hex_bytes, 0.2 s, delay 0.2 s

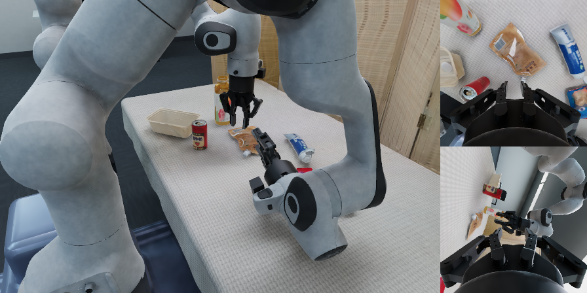R 99 391 711, -33 -24 91, -23 -92 -32, 55. L 59 418 888, -3 100 0, 89 2 -45, 32. Camera 526, 0 50 87, 100 0 0

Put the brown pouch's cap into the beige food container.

7F87FC8088018138015A57AC84A8527F9800814A03
